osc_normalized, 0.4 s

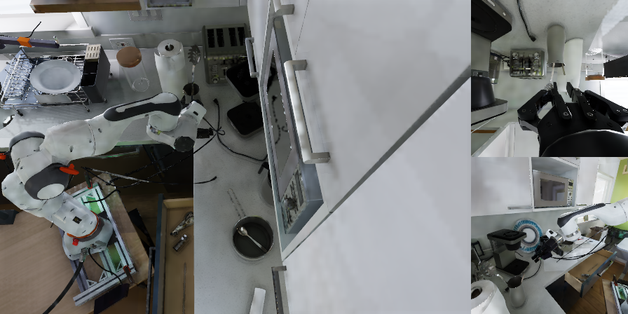R 628 192 250, 41 81 -42, -89 45 0, 30. Camera 358 -620 1315, 25 39 -89, 85 -52 1

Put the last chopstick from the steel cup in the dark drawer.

[0.013, 0.031, -0.016, 0.003, -0.004, 0.001, 0.31]
